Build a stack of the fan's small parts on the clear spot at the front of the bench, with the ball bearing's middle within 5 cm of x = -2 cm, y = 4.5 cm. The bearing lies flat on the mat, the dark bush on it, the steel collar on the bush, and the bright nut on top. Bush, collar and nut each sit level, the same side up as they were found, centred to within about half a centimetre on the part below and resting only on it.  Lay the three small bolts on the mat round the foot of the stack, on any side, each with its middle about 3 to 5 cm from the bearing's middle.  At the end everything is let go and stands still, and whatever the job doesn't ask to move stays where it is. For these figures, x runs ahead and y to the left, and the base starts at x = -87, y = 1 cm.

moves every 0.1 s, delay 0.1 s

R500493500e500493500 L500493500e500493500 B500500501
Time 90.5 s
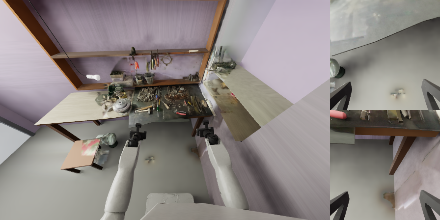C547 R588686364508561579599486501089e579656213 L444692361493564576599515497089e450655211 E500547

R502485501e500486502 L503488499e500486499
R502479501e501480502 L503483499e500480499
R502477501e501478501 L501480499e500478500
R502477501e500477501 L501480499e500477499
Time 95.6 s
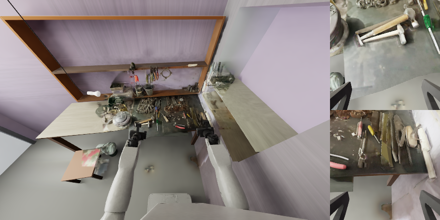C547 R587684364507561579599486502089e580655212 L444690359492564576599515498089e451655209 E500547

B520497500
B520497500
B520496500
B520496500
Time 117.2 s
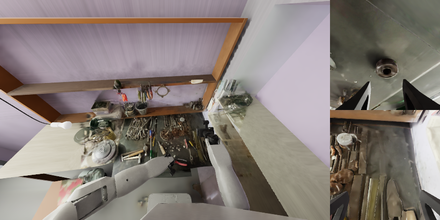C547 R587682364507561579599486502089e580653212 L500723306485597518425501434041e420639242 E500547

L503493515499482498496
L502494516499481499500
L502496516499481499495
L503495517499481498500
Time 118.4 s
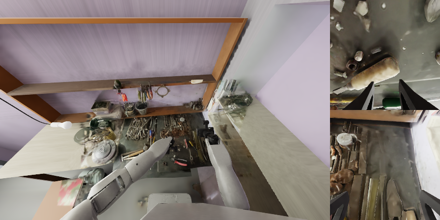C547 R587682364507561579599486502089e580653212 L499719328484599502498502400031e439644248 E500547

L503499518500480498500e529506498
L503499518500481498500e532506497
L506501516500481498495
L508503512498482497495
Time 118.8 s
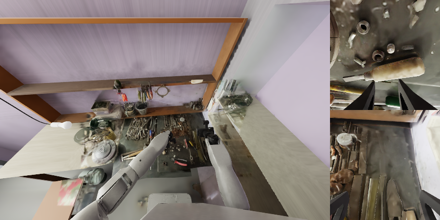C547 R587682364507561579599486502089e580653212 L499718337486599499526503403028e449646248 E500547

L505504514499482498500e544505493
L503503515501483498500e554506487
L508509505500488498500e549505486
L515515493498494498500e539503488
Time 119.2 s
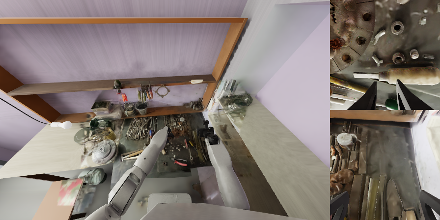C547 R587682364507561579599486502089e580653212 L496719345488599498548504412025e461647247 E500547

L513514491498497499500
L507508497
L499505500
L496504502e518499495
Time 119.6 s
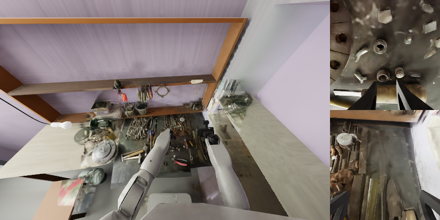C547 R587682364507561579599486502089e580653212 L501724341489599495549501413025e471648244 E500547

L499506499e522499493
L506505496
L513504491498501498500
L504501497
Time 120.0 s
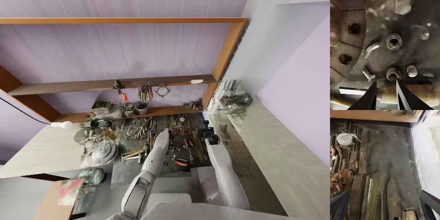C547 R587682364507561579599486502089e580653212 L500726341489599496550502413025e475648243 E500547

hold
hold
L499498501
hold
hold
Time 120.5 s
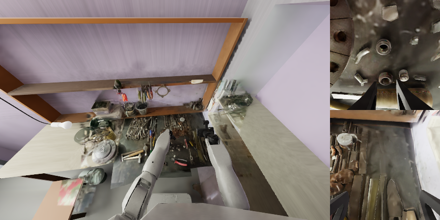C547 R587682364507561579599486502089e580653212 L500726341489599495550501413025e476648242 E500547

hold
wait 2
L501502502
L501504503
L501505504
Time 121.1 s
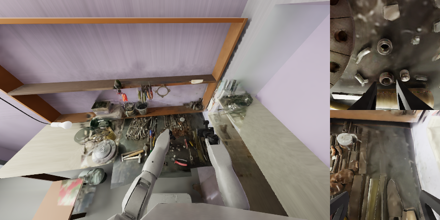C547 R587682364507561579599486502089e580653212 L499727341489599495550501413025e476648243 E500547

L502505502e512497501
L503506501e514497500
L505504500500501499495
L505502498500501500495
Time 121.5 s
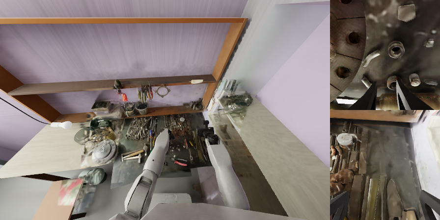C547 R587682364507561579599486502089e580653212 L500728343490599496550501413023e479647244 E500547

L501502497500500500490
L500501497500500500490
L500501497500500501491
L500501498500500501494
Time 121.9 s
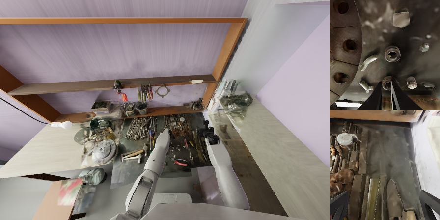C547 R587682364507561579599486502089e580653212 L501728343491599495550501413009e479647244 E500547

L500501499500500500495
L499501499500500500495
hold
L500501498
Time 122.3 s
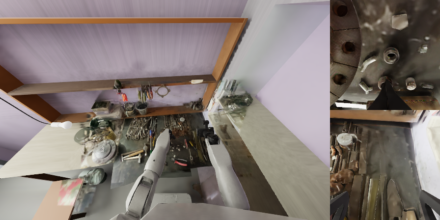C547 R587682364507561579599486502089e580653212 L501728343491599496550501413000e479647244 E500547

L500501498
L500500498499500500505
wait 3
L498495500500501500514
L497490501500502500507
L498489502500507499522
L501488506502513498516
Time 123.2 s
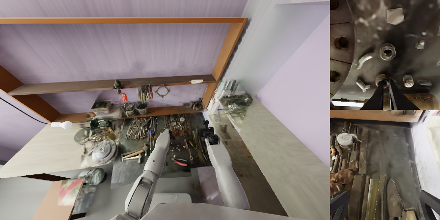C547 R587682364507561579599486502089e580653212 L500728341491599495546500411012e478647243 E500547

L501491507503514497519
L500493507503512496509
L499496504501507497505
L499496503
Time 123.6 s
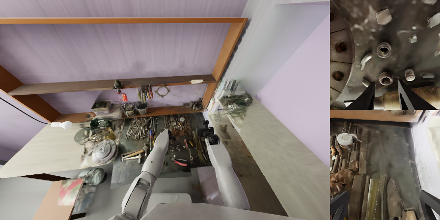C547 R587682364507561579599486502089e580653212 L500727343494600498531500405030e475648242 E500547

L502494504
L503494504
L503494505
L502495503
L502496502
L501497502
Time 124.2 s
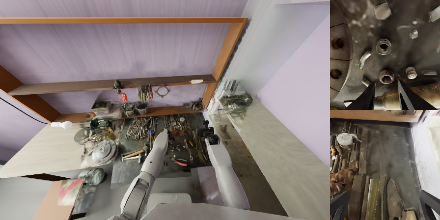C547 R587682364507561579599486502089e580653212 L499727343494600499531501405030e474648242 E500547

L501498501
hold
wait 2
L500503501
L501507502
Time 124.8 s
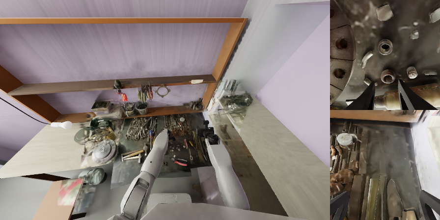C547 R587682364507561579599486502089e580653212 L499726343494600499531501405030e474648243 E500547

L502508502
L504507500
L502503500500500500495
L501500500500500500495
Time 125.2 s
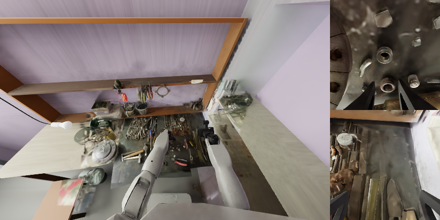C547 R587682364507561579599486502089e580653212 L501729343494600498530500405029e475648243 E500547

L500499501501500500490
L500499501501500500490
L500499500500500500490
L500499500500500500491
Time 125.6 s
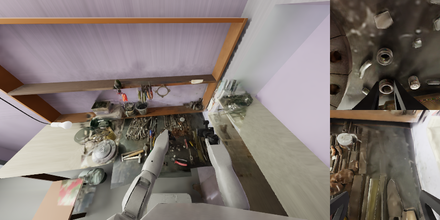C547 R587682364507561579599486502089e580653212 L501729343494600499530501405018e476648243 E500547

L500499501500500500495
L499499500500500500495
L499494498500500500495
L498489497500500500505
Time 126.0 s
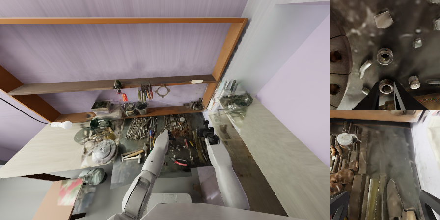C547 R587682364507561579599486502089e580653212 L501729344494600499530501405018e475648243 E500547

L499479496500503500500e483503494
L497474493500506501500e478504492
L494472488501510501500
L494474484501514501500
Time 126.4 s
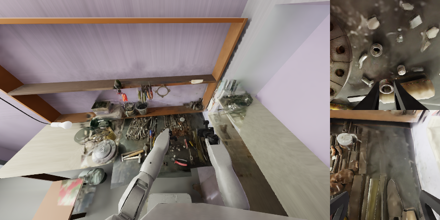C547 R587682364507561579599486502089e580653212 L502719341495600500523501403018e469649240 E500547

L494480478500518501500
L497484475500519501500
L496488476500519501500
L495490476500519501500e468501487
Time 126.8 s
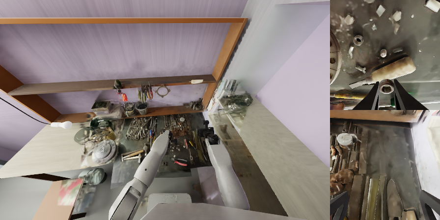C547 R587682364507561579599486502089e580653212 L502711333494600502496501400018e460651234 E500547

L496492477500519500500e467499489
L493493478500519501500
L493495478500519501500
L495496478500519501500
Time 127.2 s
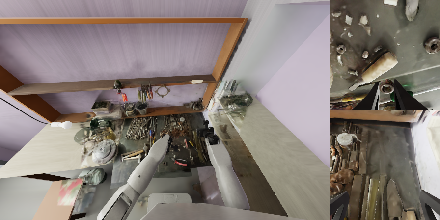C547 R587682364507561579599486502089e580653212 L501708324495600504469502405018e449651229 E500547

L498498476500519500500
L497500476500519500500e470494493
L496502477500519501500e468493495
L493503478500519501500
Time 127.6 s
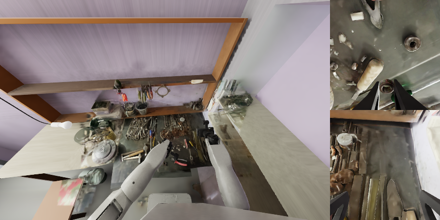C547 R587682364507561579599486502089e580653212 L503709313496600504443501418018e440650225 E500547

L494504480501519501500
L496506479501519500500
L496513479500517501500
L494517482499514501500e480493499
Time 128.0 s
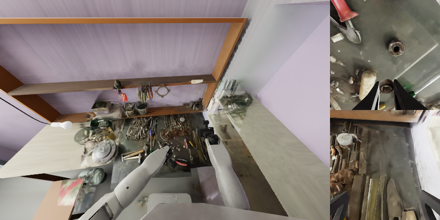C547 R587682364507561579599486502089e580653212 L502711307497600507424502435018e431648223 E500547

L495514488500509501500e484493502
L495513496500505501500
L497510503
L499510504500501500500
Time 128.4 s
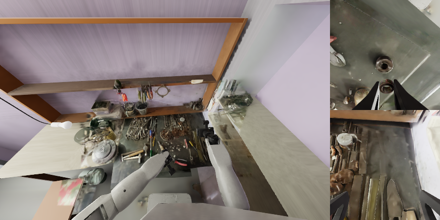C547 R587682364507561579599486502089e580653212 L500718302497600505419501442018e427647223 E500547

L502508502500502500500
L502506501
L501506500
L501506500
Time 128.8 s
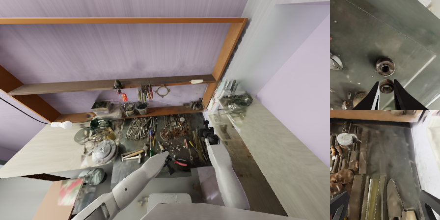C547 R587682364507561579599486502089e580653212 L501721303497600505418501443018e428647224 E500547

L500507500
L501505500
hold
hold
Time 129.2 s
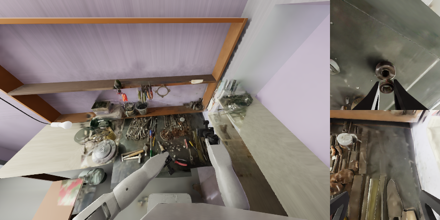C547 R587682364507561579599486502089e580653212 L501723303497600505418501443018e428647224 E500547

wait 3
L500505499
L501510497
L500511496
L501508498
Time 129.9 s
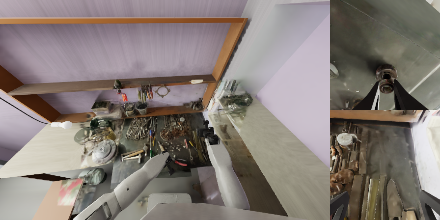C547 R587682364507561579599486502089e580653212 L501726303497600506418501443018e429647224 E500547

L500504500
L500502500
L500500500500500500514
L500500500500500500512
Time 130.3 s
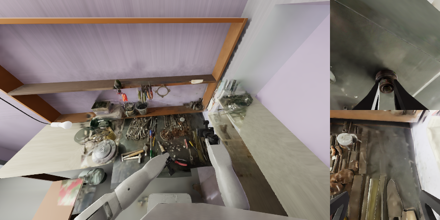C547 R587682364507561579599486502089e580653212 L501727303497600506418501443021e430647224 E500547

L500500500500500500509
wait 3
L498492501
L496485504
L501483513500502500500
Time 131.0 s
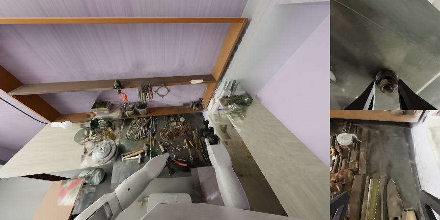C547 R587682364507561579599486502089e580653212 L502725303497600506417501444029e430647225 E500547

L504486523500503500500
L505488535500504500500
L508488539499505499500
L508490532499504499500
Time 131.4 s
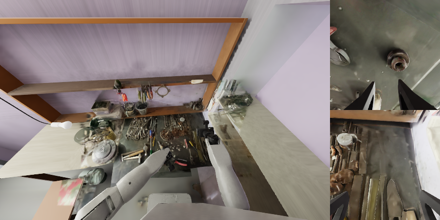C547 R587682364507561579599486502089e580653212 L503722313498600505414501449029e432647232 E500547

L508492533499504499500
L508495535499505499500
L508496534499505499500
L509494537499505499500
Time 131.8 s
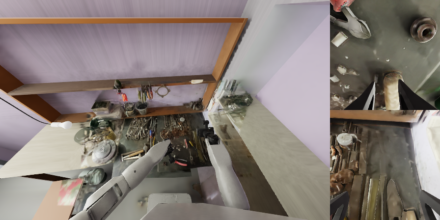C547 R587682364507561579599486502089e580653212 L505720325499600503411500455029e437645242 E500547

L510495538499505499500
L510496536499505499500
L509496534499504499500
L507498530499504499500
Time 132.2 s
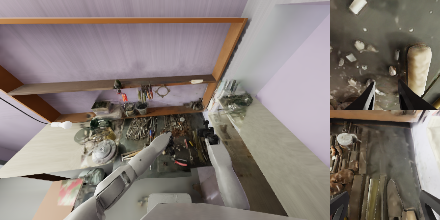C547 R587682364507561579599486502089e580653212 L508719339500600502408501462029e444643253 E500547

L506499526499503500500
L505498517
L504503511500502499500
L503507507
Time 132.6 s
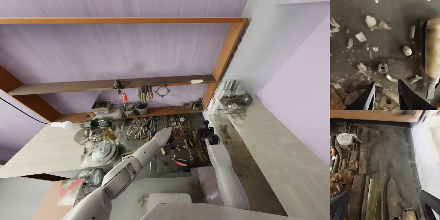C547 R587682364507561579599486502089e580653212 L510719347502600502406502465029e448640260 E500547

L499510504
L499507503
L501505501
L501504500
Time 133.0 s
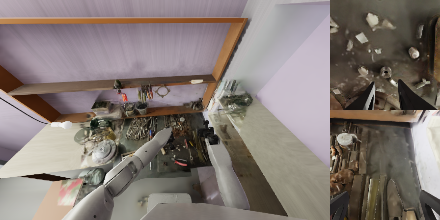C547 R587682364507561579599486502089e580653212 L510724347501600500406501466029e450640261 E500547

L500505498
L499506496
L499504497
L500502499
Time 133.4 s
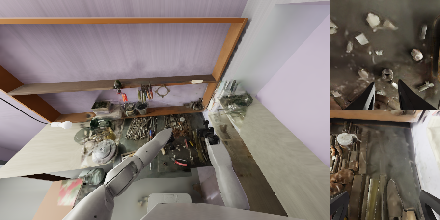C547 R587682364507561579599486502089e580653212 L510725347502600501406502466029e450640261 E500547

hold
hold
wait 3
L500503501
L500506502499500500500
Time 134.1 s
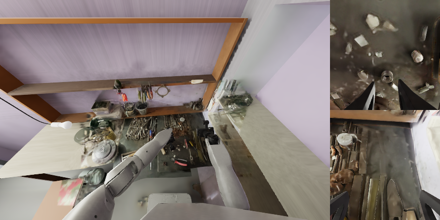C547 R587682364507561579599486502089e580653212 L510726347502600501406502466029e451640261 E500547

L499507501
L500505501
L500502502
L501500502
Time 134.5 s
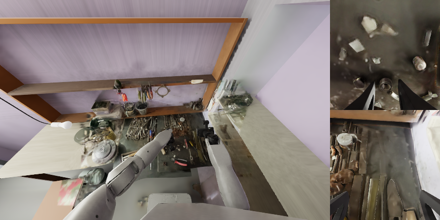C547 R587682364507561579599486502089e580653212 L510729347502600500406501466029e452640261 E500547

L500500501500501500495
L500499501500501500495
L500498501500500501490
L499498501500500501490
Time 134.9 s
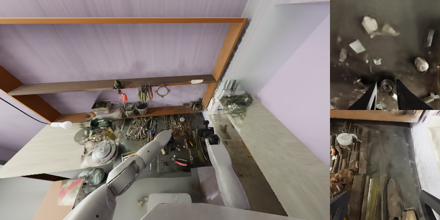C547 R587682364507561579599486502089e580653212 L510730347502600500406501466022e452640262 E500547

L500498501500500500490
L500498501500500500491
L499499501500500500492
L500499501500500500495
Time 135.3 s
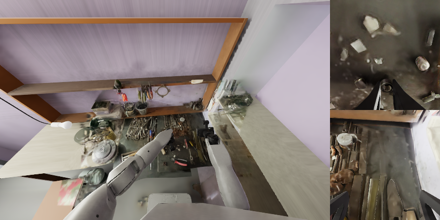C547 R587682364507561579599486502089e580653212 L511729347501600500406501466015e453640262 E500547

L499499500500500500495
L498494498500500500505
L497489497
L497483490501499500500
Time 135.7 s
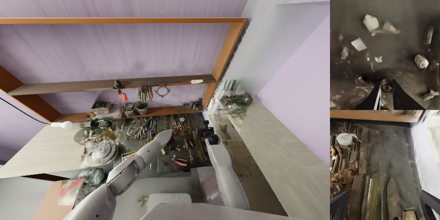C547 R587682364507561579599486502089e580653212 L511727347501600500406501467015e451640261 E500547

L493481483
L491484471499497500500
L490488464499496500500
L492492469499496499500
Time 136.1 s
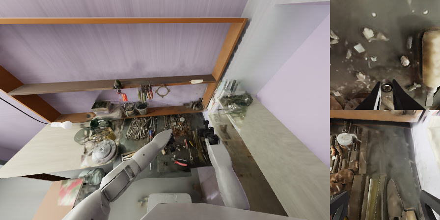C547 R587682364507561579599486502089e580653212 L509719339500600501407501464015e444642254 E500547

L492494468499497499500
L490493466500496500500
L491491465500496500500
L489495463499496500500
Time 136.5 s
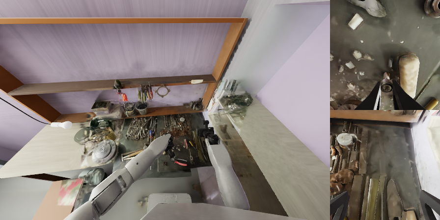C547 R587682364507561579599486502089e580653212 L506716327501600502409502459015e437645244 E500547

L490497461499496500500
L489497463500496500500
L491498466500497500500e477497479
L491499469499497500500e479496483
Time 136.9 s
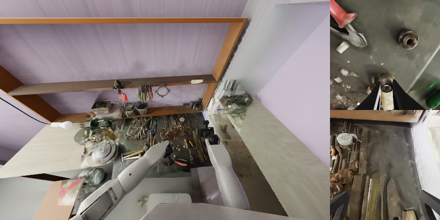C547 R587682364507561579599486502089e580653212 L503715313502600501411502454015e430645235 E500547

L491499475499497501500
L494498484
L497504487
L498507490
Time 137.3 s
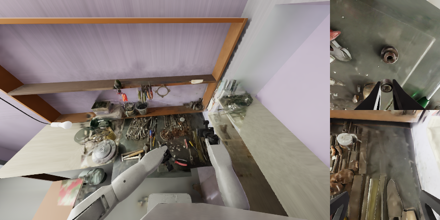C547 R587682364507561579599486502089e580653212 L501715306500600500412500452015e425645230 E500547

L498508492500499499500
L499507492
L498507492
L498504495
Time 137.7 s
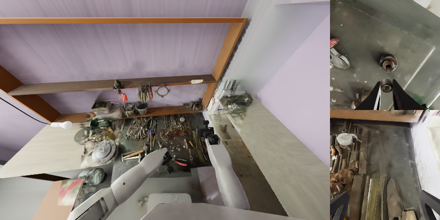C547 R587682364507561579599486502089e580653212 L501717304502600500413502452015e425645228 E500547

L500504499
L501505501
L502507502
L502504501
